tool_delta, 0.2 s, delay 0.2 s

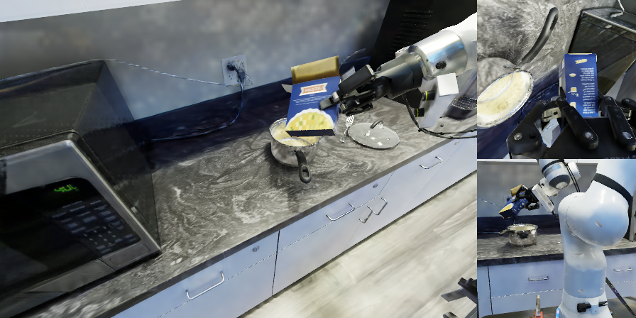R 186 227 406, -87 48 7, -47 -78 -43, 45. Camera 469, -6 66 75, 100 8 0

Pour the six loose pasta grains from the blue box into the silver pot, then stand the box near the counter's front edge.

R499499500501500499461
